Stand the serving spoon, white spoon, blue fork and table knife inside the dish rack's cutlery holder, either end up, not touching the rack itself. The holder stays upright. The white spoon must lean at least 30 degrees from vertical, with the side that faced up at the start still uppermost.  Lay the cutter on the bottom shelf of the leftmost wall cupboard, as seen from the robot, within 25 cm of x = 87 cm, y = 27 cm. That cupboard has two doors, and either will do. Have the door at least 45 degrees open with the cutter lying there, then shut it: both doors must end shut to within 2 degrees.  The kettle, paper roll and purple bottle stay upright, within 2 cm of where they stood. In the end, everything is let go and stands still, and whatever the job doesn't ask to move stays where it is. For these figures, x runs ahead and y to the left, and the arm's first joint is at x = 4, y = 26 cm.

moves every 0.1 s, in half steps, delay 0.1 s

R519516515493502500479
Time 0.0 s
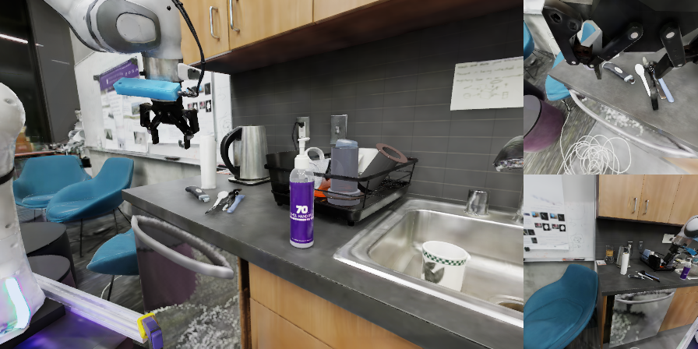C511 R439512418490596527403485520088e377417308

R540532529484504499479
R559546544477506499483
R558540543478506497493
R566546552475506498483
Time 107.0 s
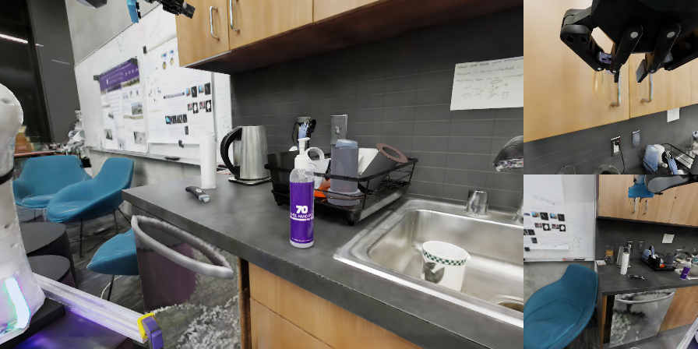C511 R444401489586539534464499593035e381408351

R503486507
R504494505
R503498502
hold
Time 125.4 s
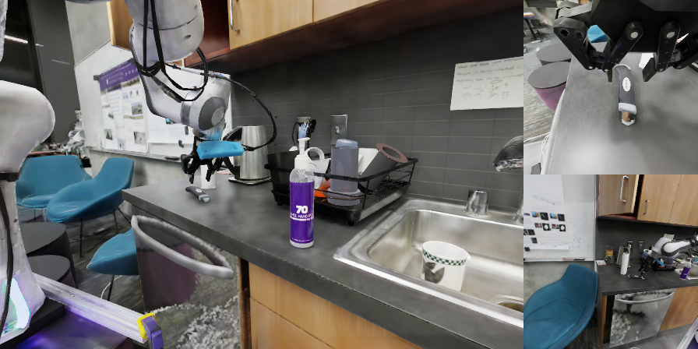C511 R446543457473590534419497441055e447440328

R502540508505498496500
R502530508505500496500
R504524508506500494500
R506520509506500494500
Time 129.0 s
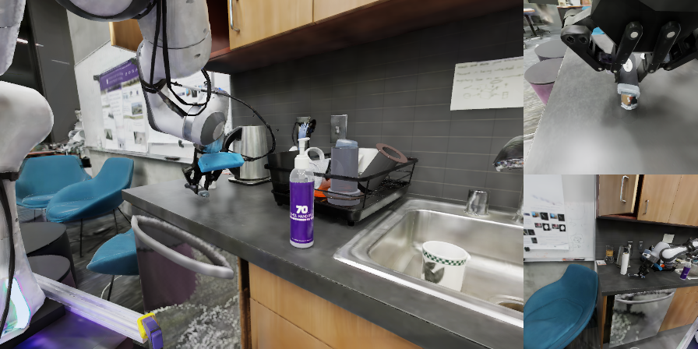C511 R446548460474590535420500440033e449442330

R466348453501502503490
R442366432502502504490
R420376425504508505490
R408382429507514507490
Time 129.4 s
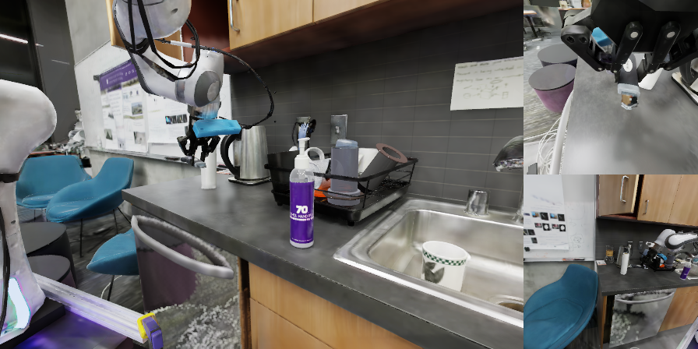C511 R444524456476590537420503440033e441438318

R421374459509528508490
R439368490512536508490
R457366517513544509490
R468368534513548509490
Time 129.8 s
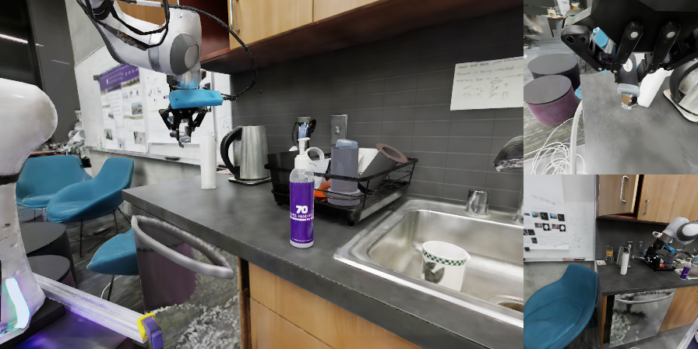C511 R437503453481586546413507451033e432436305

R476370544513550509490e430444504
R483370551512550508490e425434519
R492374555508552506490
R499380562507554504490
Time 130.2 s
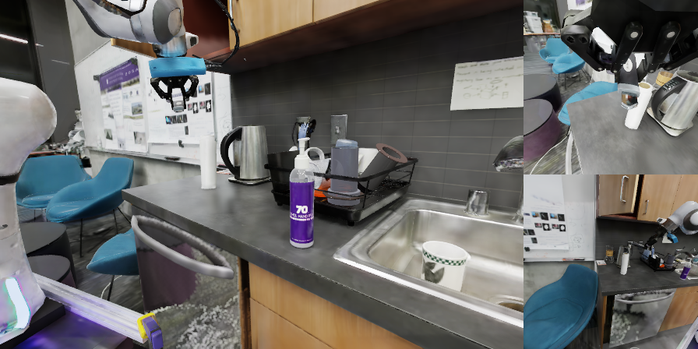C511 R434479459489580559404508472033e425433303

R502384569505554503490
R505388575502554504490
R507390579501554506490
R509392583499554504490
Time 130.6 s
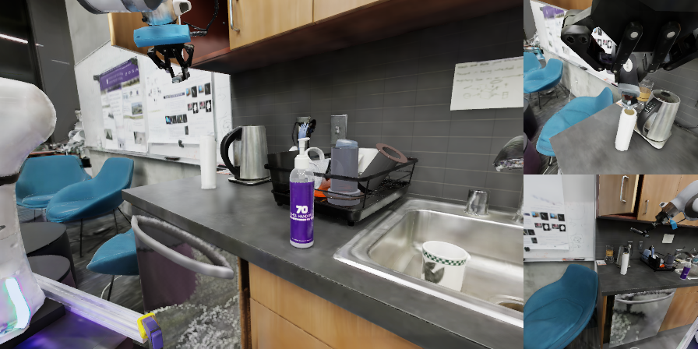C511 R435456466503575567400507496033e417425307

R511394587498554506490
R513396588496554507490
R514396591494554508490
R516396595494556508490e410438645
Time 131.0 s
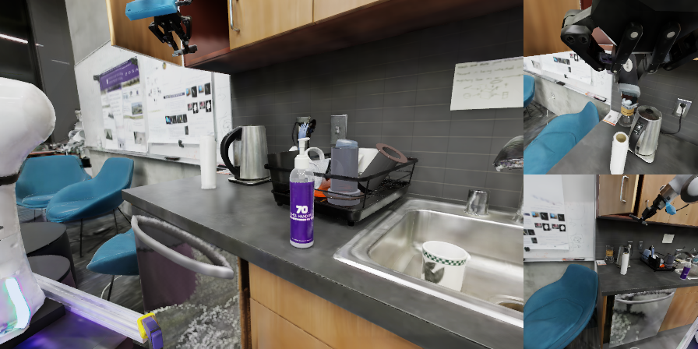C511 R437434475517571568402504521033e408417316

R515398599494556508490e414446657
R515400604494554508490
R510444589493540507490
R505488571491526506490
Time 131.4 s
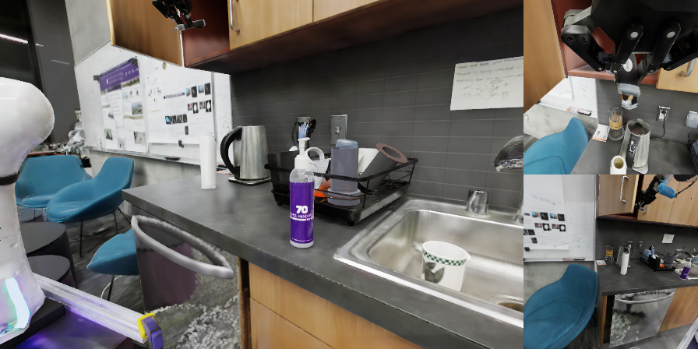C511 R439414482530570565409500541033e400411329

R503522553489516505490
R502538537489510505490
R498542528491506506490
R493542524491504506490
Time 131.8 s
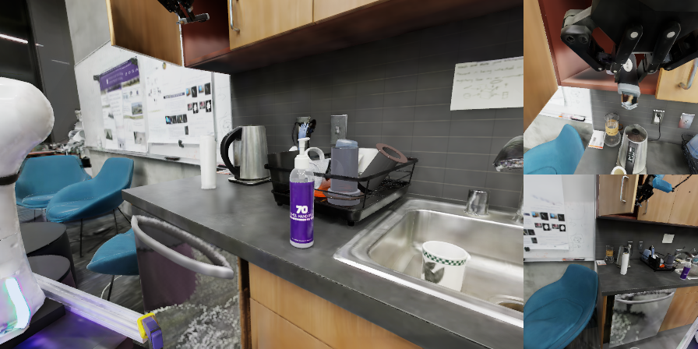C511 R440408488536570562413500550033e396409339

R492538523492504504490
R494528520493502503490
R497514512
R499504504
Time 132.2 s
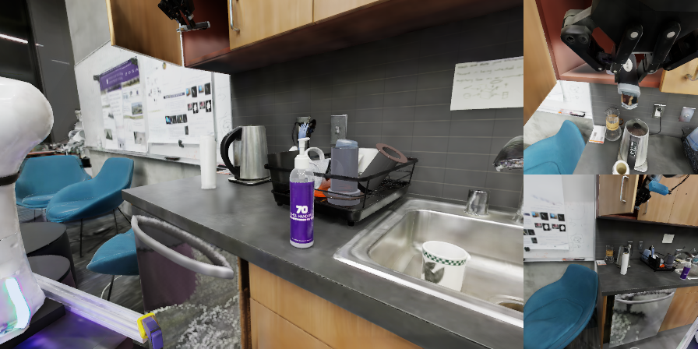C511 R440413491535573559414500551033e395409342

R501496496
R500494493
R498496492
R497498493
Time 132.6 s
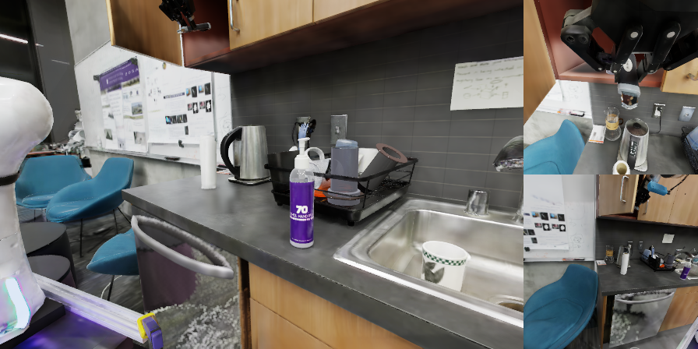C511 R440413492535573558415500552033e395409343

R496502495
R496502495
R496502495
R498504496
R497504498
R497506498
R498506499
R498504499
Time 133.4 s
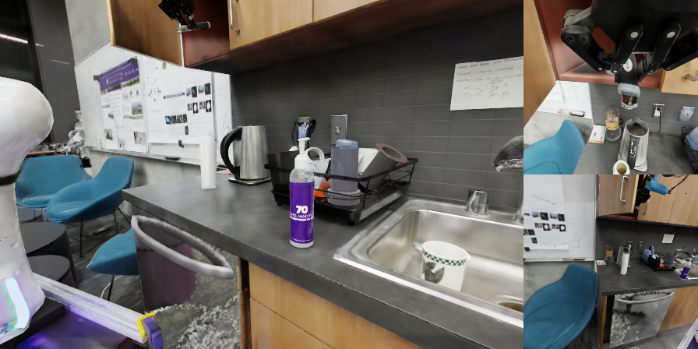C511 R440412491535573558414500552033e395409343

hold
hold
hold
hold
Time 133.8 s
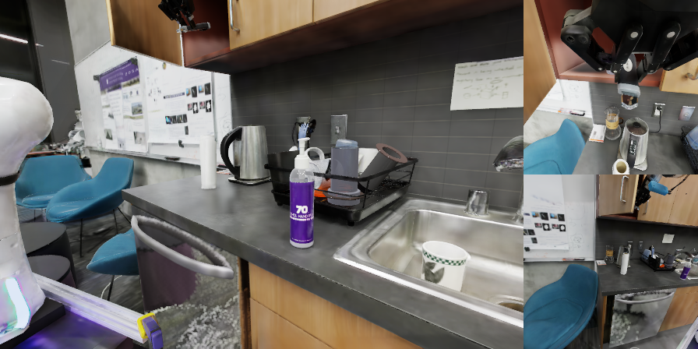C511 R440413491535573558414500551033e395409343

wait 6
R517500528
R532502553
R546502579
R542498574
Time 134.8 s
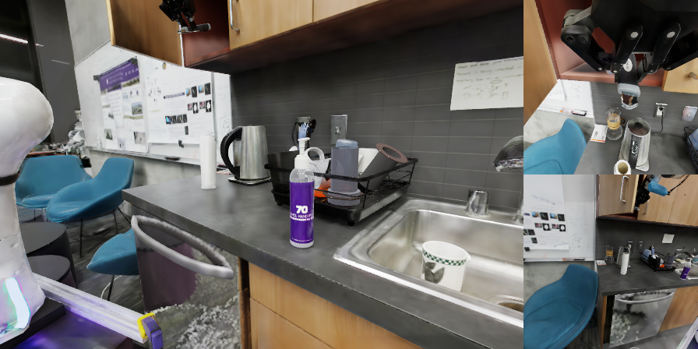C511 R441414493533574559413498550033e395409344

R546492586
R547490592501504496490
R553486600501504496490
R545486583500504493490
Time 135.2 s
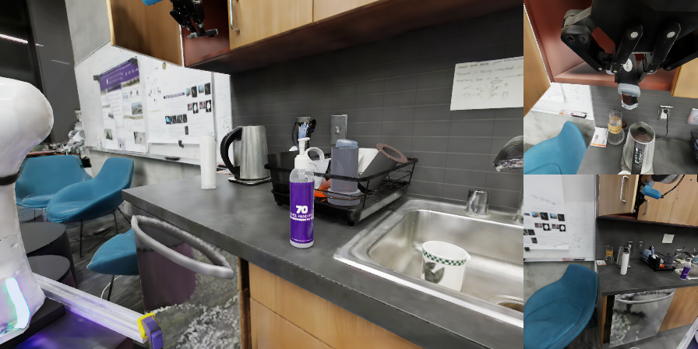C511 R446415502532574559413497550033e393409355

R549488588500504493490
R554488592500504493490
R563488600499504494490
R556492581497504493490
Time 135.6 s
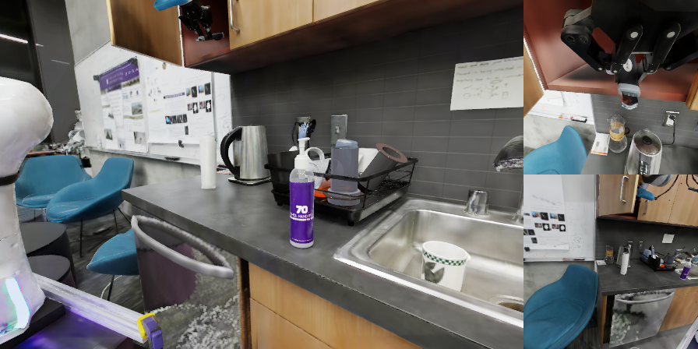C511 R451415512531573561413496549033e392412368

R555498583496504492490
R551502582496504492490
R550502579496504495490
R544504571496504495490
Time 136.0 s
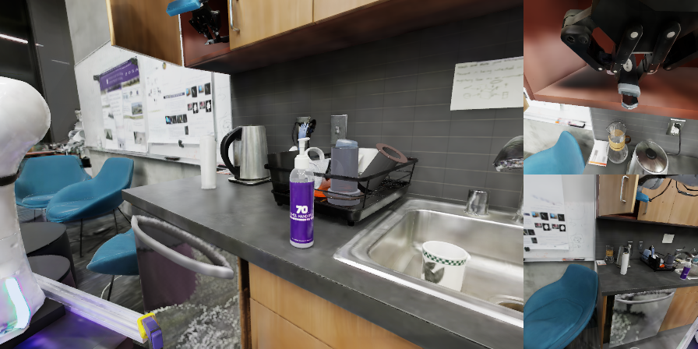C511 R457415522532573561413497549033e392418382

R535516555496504495490
R525526541496504495490
R519530529496502495490
R514522519
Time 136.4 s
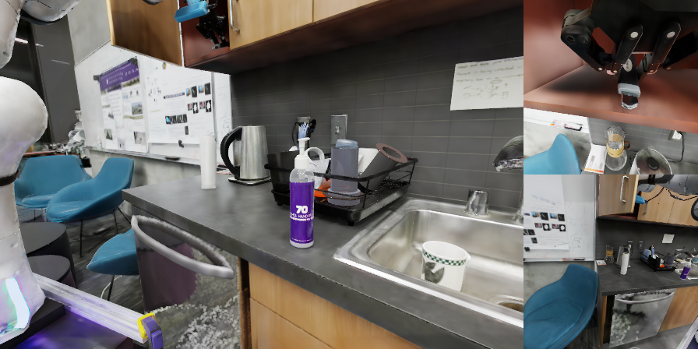C511 R461417529534573560413499550033e395424391

R516516513
R517516511
R517522511
R517528511
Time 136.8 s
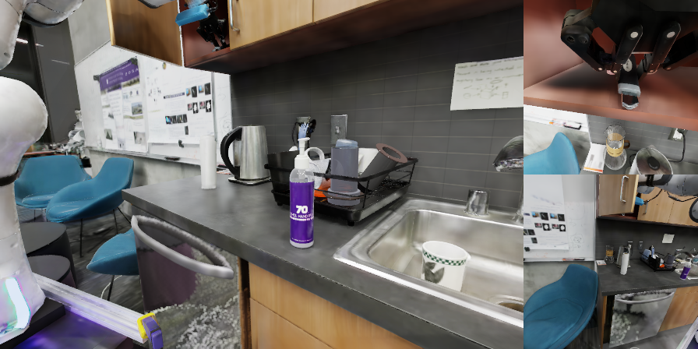C511 R461419530534573559413500550033e395424392

R515532510
R514532507
R511528505
R509524504
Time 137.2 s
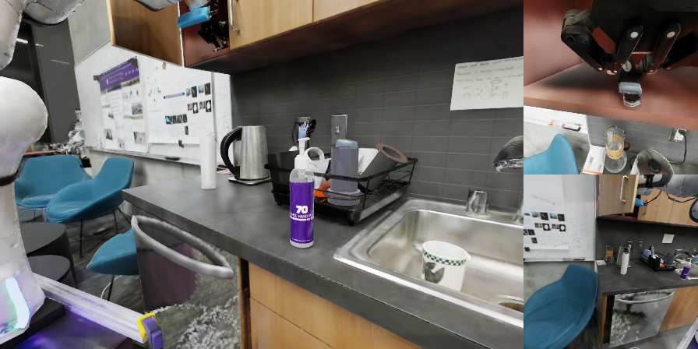C511 R462420531535572560414500550033e395424392

R508522503
R508522503
R506522502
R506520502
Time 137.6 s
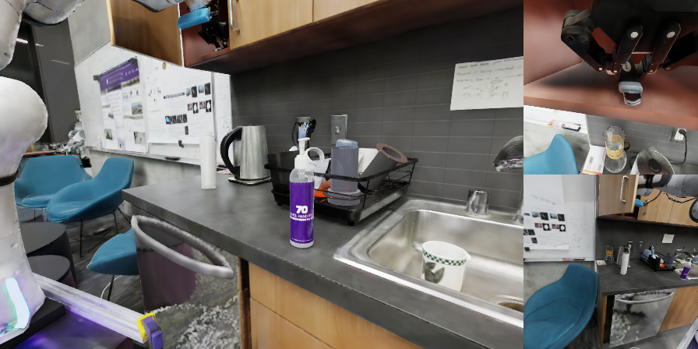C511 R463421531535572560414500550032e395424392

R507516500
R507512500
R506506499
R506502499
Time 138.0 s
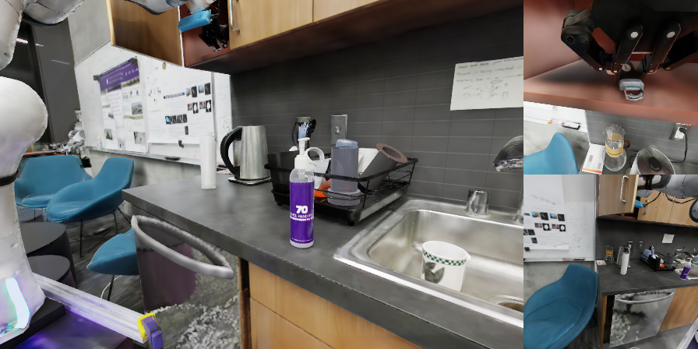C511 R463423532534573559413500550032e395424392

R506502499
R506502499
R504502498
hold
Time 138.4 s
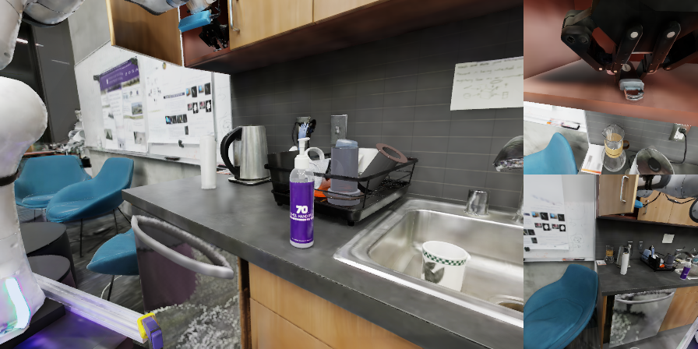C511 R463423532535572559414500550032e395425392

hold
hold
hold
R500502500499502502522
R500502500499502502522
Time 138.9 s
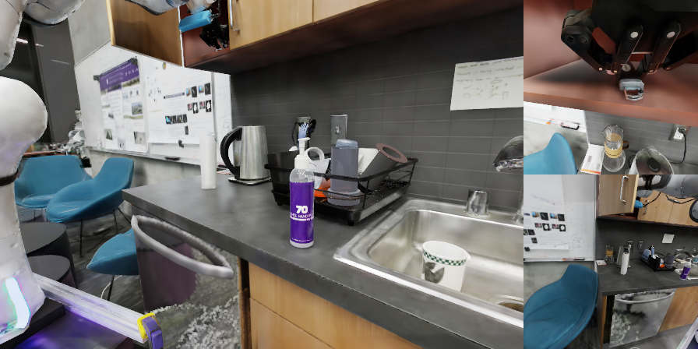C511 R463423532535572559414501550032e395425392

R500502500499502502522
R500502500499502502521
R495494504502500501513
R488494507
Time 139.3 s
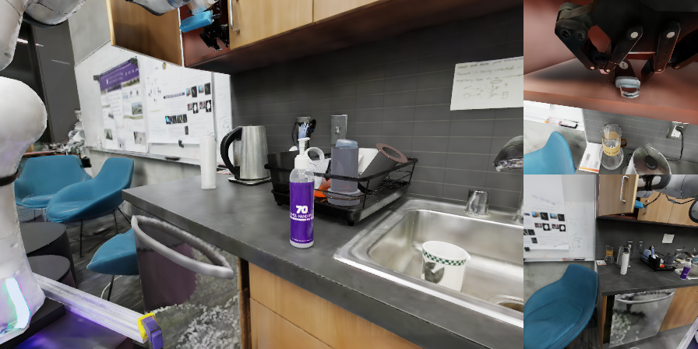C511 R465424531535573558414501551052e395425393

R488492507
R489492505
R493492503
R496492502
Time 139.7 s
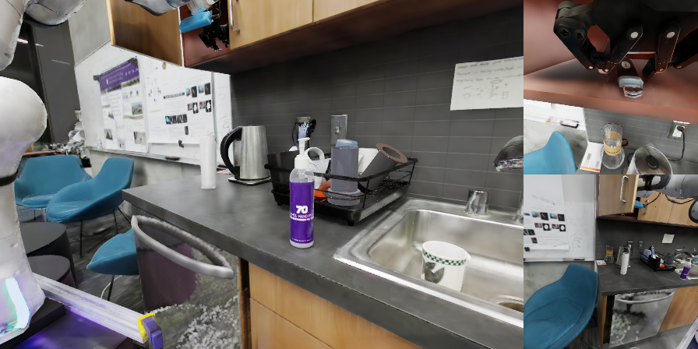C511 R464424531535573558414501551055e395425393

R499492502
R500492500
R501492498
R484466470
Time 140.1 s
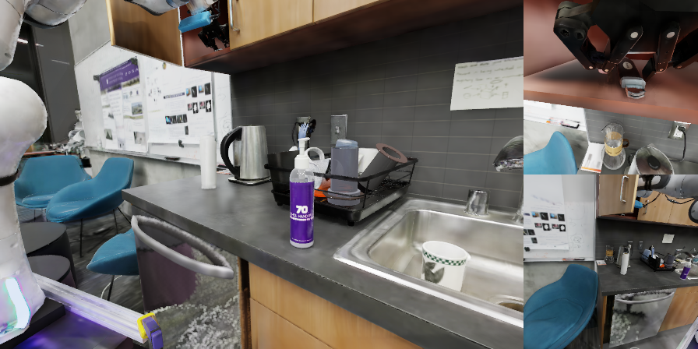C511 R463423532535573559414500551055e395425392

R466438439503502499500
R453434416503504499495
R444446397501504498495
R439470390
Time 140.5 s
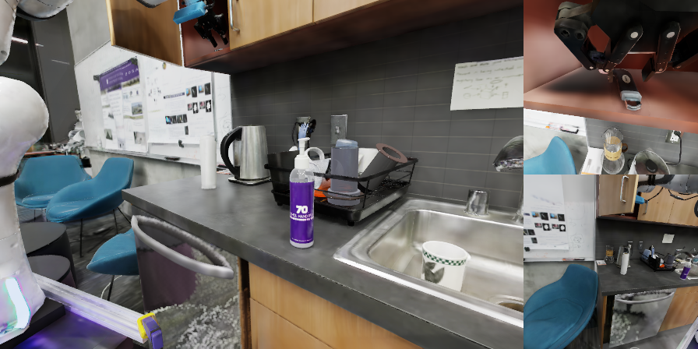C511 R460414527538570560415501553051e393422388

R455498412
R454512414499498504494
R454518414502500501494
R446516408503500499500
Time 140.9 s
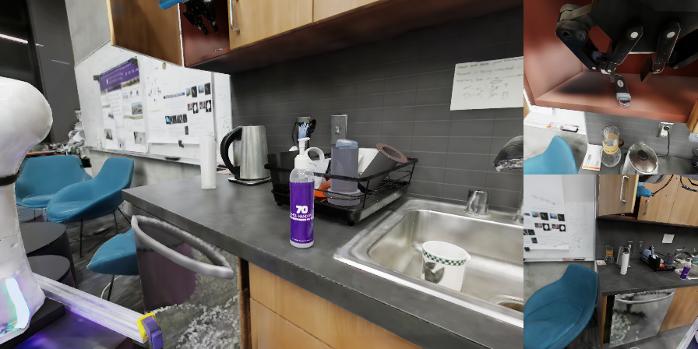C511 R454408515541570559417502556046e391414375

R445518427
R439516423504494501495
R436514419506496499495
R432510411507496497500
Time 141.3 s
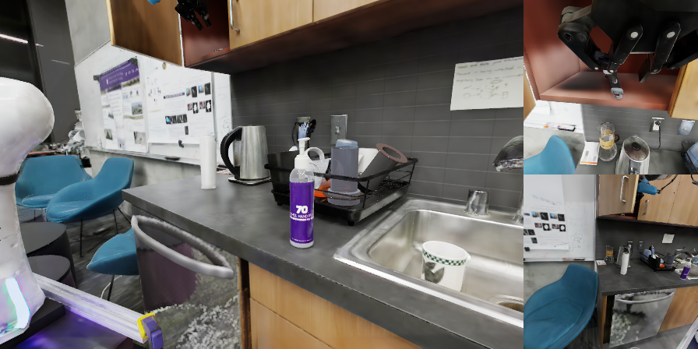C511 R450407505544569558419502559040e392410361

R439514430506494499500
R436514426504494501495
R436514419504496498495
R430512410
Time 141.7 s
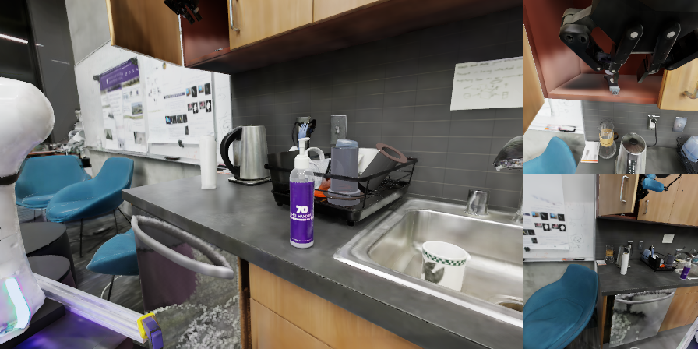C511 R443405496545567559420501560035e394409349

R442514425
R444514419502496497495
R446514416502500494495
R440512407503502492500
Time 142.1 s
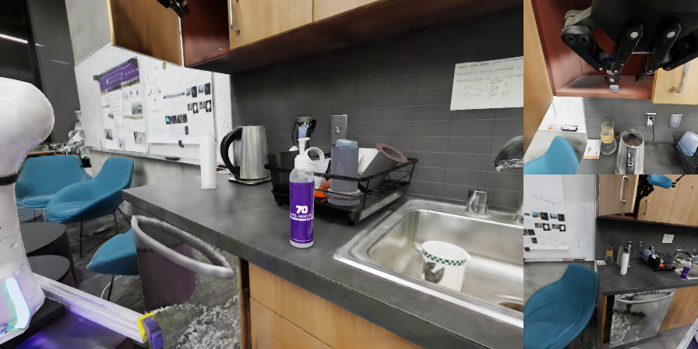C511 R437403487546565560421500561030e395409338

R447514424502500494500
R447514421502498494495
R447514417503500492495
R444512407501500491500
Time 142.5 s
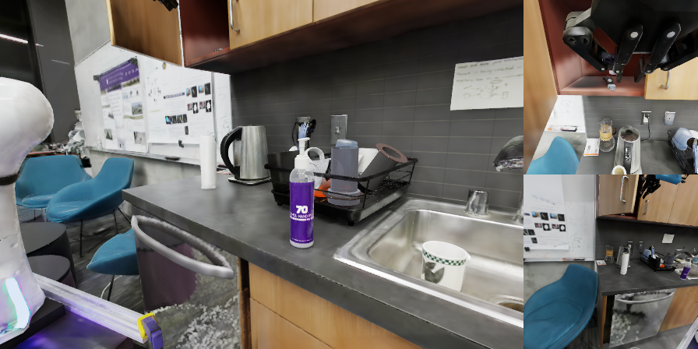C511 R430401477548563561422499563025e396411328

R454514426501500491500
R450512423501500491500e486524421
R450510421501502491500e483526421
R442510413502502489500
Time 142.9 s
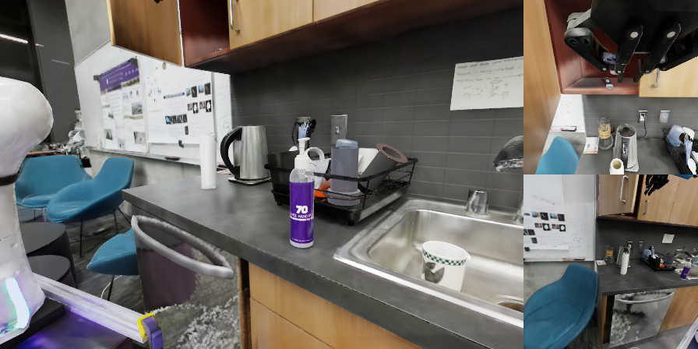C511 R424399467550562561423499564023e395413319

R453512430501502491500
R446510433502502489491
R442508435502504489491
R430504432503504488494
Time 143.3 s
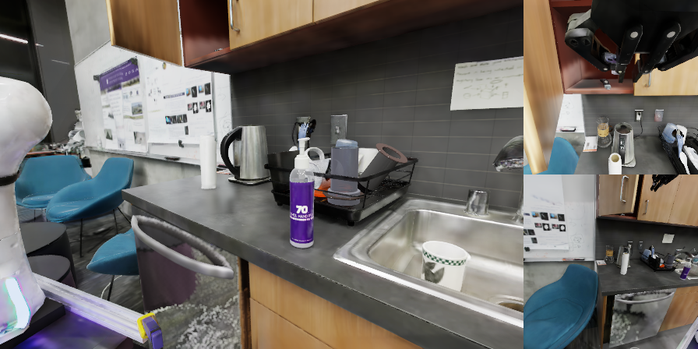C511 R416398458552560561425499566017e393415312

R445508446503504488500
R440504453503504488500
R435504461503506488500
R422500462504506486500
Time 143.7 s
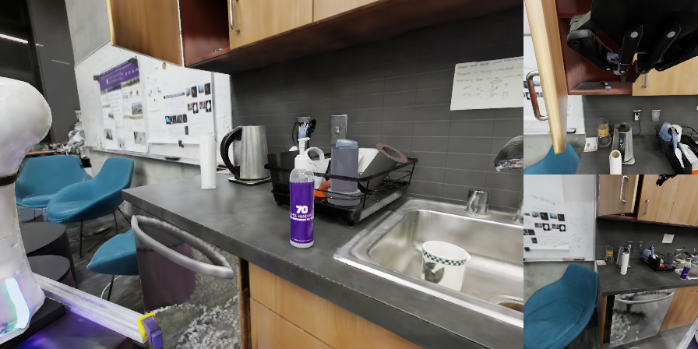C511 R407395451555557561426499568014e391417308

R440502472503506488500
R436498481503506488492e463504490
R433492489503506488492
R420486494503508488494
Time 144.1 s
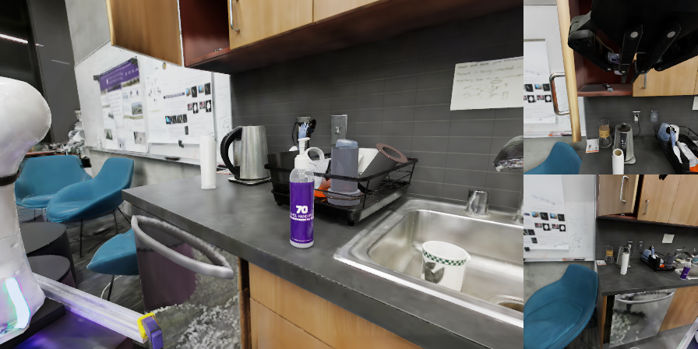C511 R396394447558554561428498570009e388417307

R436490498502506489500
R433488510502506489500
R431486521502506489500
R418482525502508489500
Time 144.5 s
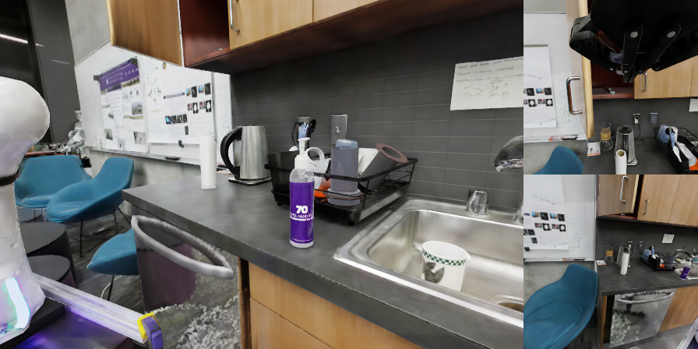C511 R385392446561550561430498572006e384416308

R435486522501506491500
R433482528502506489495
R431480531502506489495
R419476535503508488500
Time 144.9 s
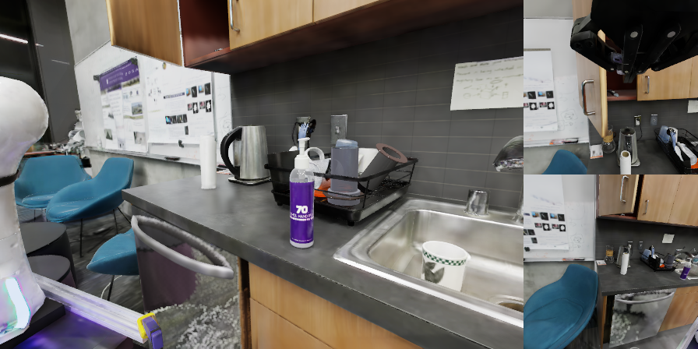C511 R375390449564548560433498574003e379414314

R434482530502506489500
R448482552501506491500
R462482571501506491500
R468480584501506491498e470482595
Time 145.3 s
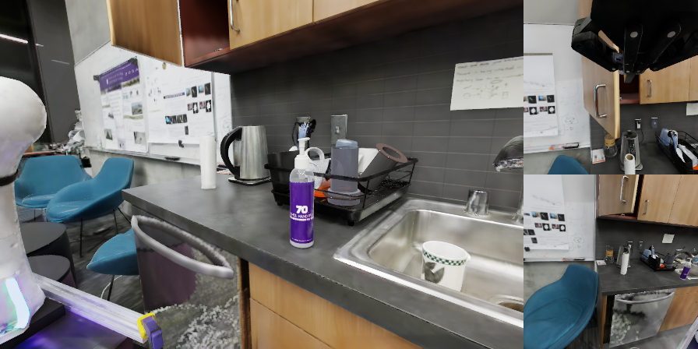C511 R366387454568544559435498576001e375412322

R487486595500502493498
R506492598
R523494592
R516492573
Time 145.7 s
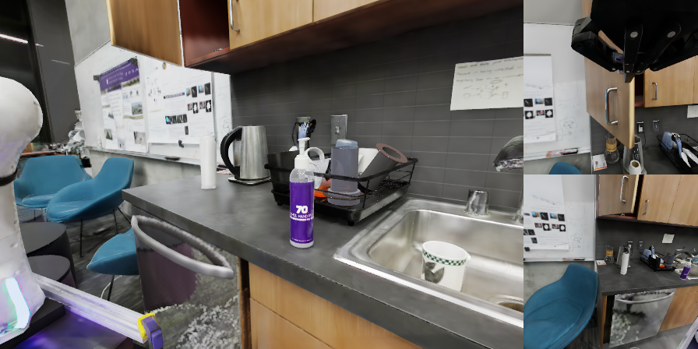C511 R366386466570543557438498578001e373409334

R510492564499496494498
R504492555500494493498
R501492549500492493498
R499494545500492493498
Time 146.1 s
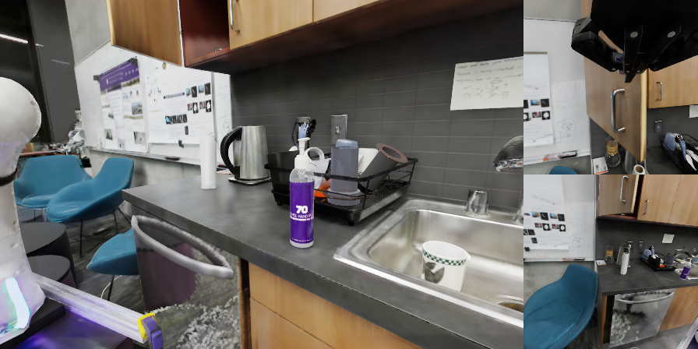C511 R371386474571544555439498579001e373409341

R498494539500492493498
R497494534498492492498
R494494530498492492498
R494494530498492492498
